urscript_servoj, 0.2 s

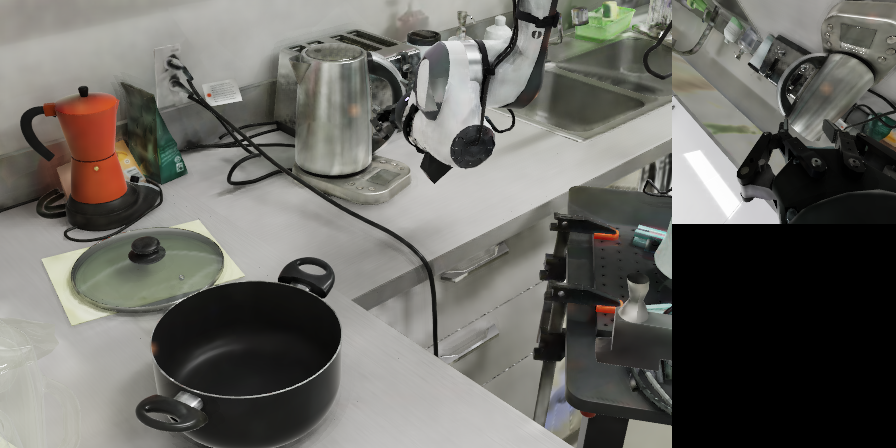R joints 24 28 -32 -141 -121 118 139, 511 -268 212, 49 -86 -15, 65 48 -59, 62. Camera 276 1111 751, 21 -84 -50, -97 -24 0
servoj([0.4274, 0.4894, -0.5628, -2.4604, -2.1136, 2.0572, 2.4223])
rq_move(75)

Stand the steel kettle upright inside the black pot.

servoj([0.4125, 0.5592, -0.5830, -2.4746, -2.1705, 2.0041, 2.4887])
rq_move(78)
